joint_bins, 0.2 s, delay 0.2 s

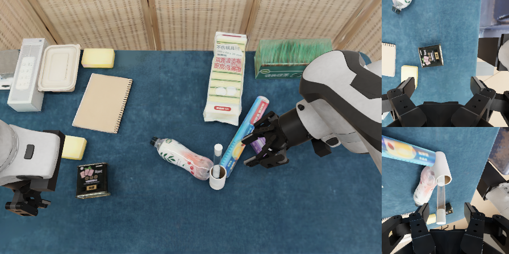R joints 7 -1 -17 -136 40 107 21, 416 -179 216, -21 66 -72, -95 2 30, 54. L joints 0 -41 -1 -154 0 112 45, 326 247 309, -2 0 -100, -100 0 2, 85. Camera 222 -34 865, 37 0 -93, 1 -100 1

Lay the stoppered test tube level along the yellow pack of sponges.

128 134 127 131 134 124 124 164 128 128 128 128 128 128 128 255
